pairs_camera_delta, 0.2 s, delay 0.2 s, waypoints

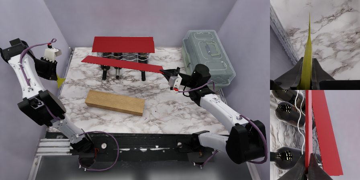R 139 -96 730, -94 -28 20, 15 -86 -49, 3. L -437 -71 754, 18 8 98, 92 34 -20, 7. Camera 852, 0 -49 -87

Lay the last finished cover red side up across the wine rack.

R: position x=-7 y=-43 z=+20 rotation rx=+17.3 ry=+3.4 rz=-2.5 grip=-3 | L: position x=+1 y=+0 z=-1 rotation rx=-0.3 ry=-0.1 rz=+0.2 grip=-7
